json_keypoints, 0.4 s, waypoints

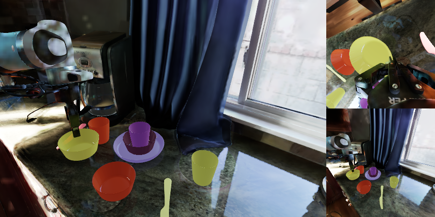R 432 168 91, -10 -25 -96, 32 91 -27, 2. Camera 193 -407 481, 68 57 -47, 64 -76 1
{"arm": {"points": [444.1, 197.7, 206.3, 428.6, 157.7, 93.7, 435.7, 178.1, 87.7]}}

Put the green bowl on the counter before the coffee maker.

{"arm": {"points": [446.3, 208.6, 178.2, 432.2, 170.5, 64.8, 439.0, 188.8, 59.6]}}
